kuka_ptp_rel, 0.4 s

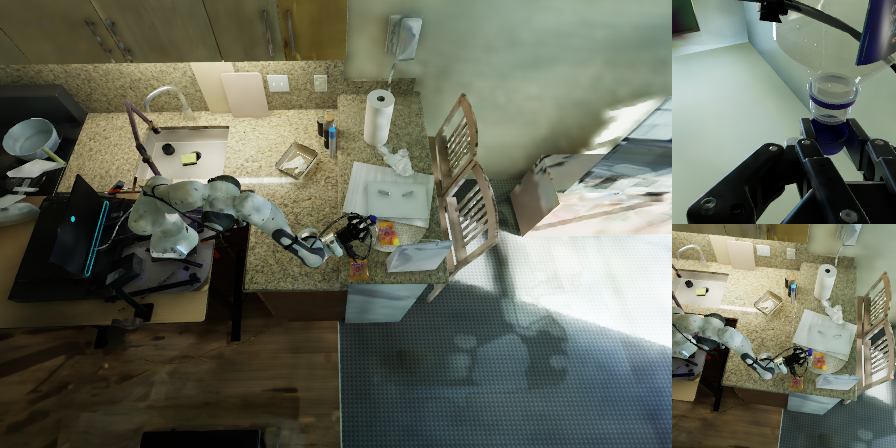R joints -19 59 1 -81 149 103 -157, 872 -153 312, 90 24 36, -26 97 1, 29. Camera 601 -813 1644, 8 45 -89, 99 -17 0

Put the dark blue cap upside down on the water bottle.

PTP_REL {A1 0.02, A2 1.47, A3 -0.06, A4 1.05, A5 0.03, A6 -0.39, A7 -0.17}
GRIP(0.0)
